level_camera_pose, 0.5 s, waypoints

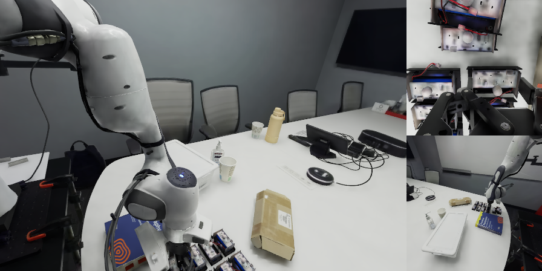R -29 631 361, -1 100 0, -55 0 83, 70. Camera 664, 4 45 89, 100 -8 0
R493658340499600500445500583070

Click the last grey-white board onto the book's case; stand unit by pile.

R493657341499600499445500583030
